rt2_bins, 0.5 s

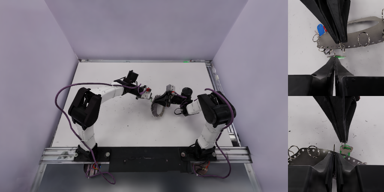R 311 -73 99, 16 99 -5, 99 -16 -1, 2. L 332 -32 105, -13 -87 -48, -88 32 -36, 3. Camera -110 11 854, 52 -1 -86, -1 -100 0

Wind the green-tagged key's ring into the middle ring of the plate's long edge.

0 128 128 128 128 128 128 255 128 127 128 128 128 128 255
